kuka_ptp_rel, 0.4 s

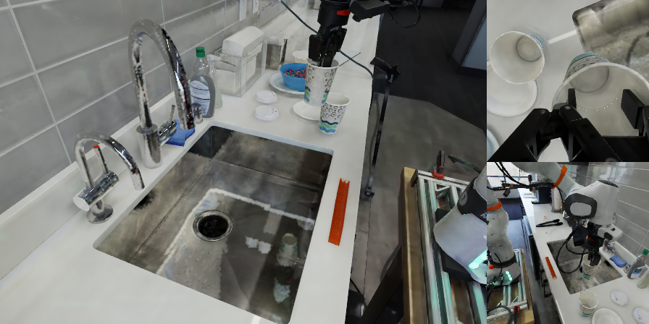R joints -7 -10 -26 -137 -5 130 -10, 399 -264 409, 1 -1 -100, 36 93 0, 51. Camera 307 547 693, 27 -74 -61, -93 -38 4

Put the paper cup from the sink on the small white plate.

PTP_REL {A1 0.96, A2 -0.10, A3 -0.86, A4 -0.02, A5 -0.27, A6 -0.03, A7 0.21}
GRIP(50.9)
